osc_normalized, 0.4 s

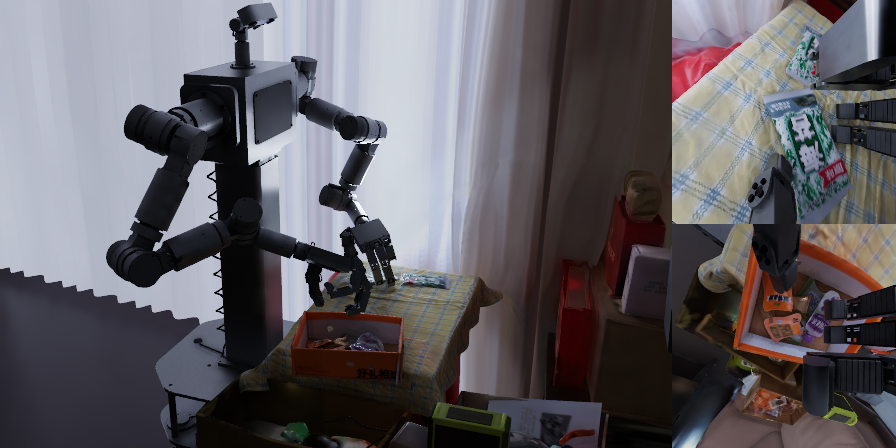R 370 -296 128, -5 -24 -97, -100 9 3, 49, tips -60 -62 140, -71 -118 138, -47 -137 136, -6 -90 63. L 333 141 20, -1 6 -100, 87 -49 -4, 71, tips -57 74 135, -72 152 129, -54 185 130, -11 105 32. Camera 907 -1738 897, -32 88 -34, 94 35 0

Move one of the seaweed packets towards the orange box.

[0.000, 0.000, 0.000, 0.000, 0.000, 0.000, 0.18, 0.000, 0.000, 0.000, 0.000, 0.000, 0.000, 0.000, 0.000, 0.000, 0.000, 0.000, 0.000, -0.019, 0.002, -0.002, -0.076, 0.010, -0.004, 0.09, 0.000, 0.015, -0.010, -0.007, 0.015, 0.002, 0.060, -0.121, -0.002, 0.000, 0.000, 0.000]
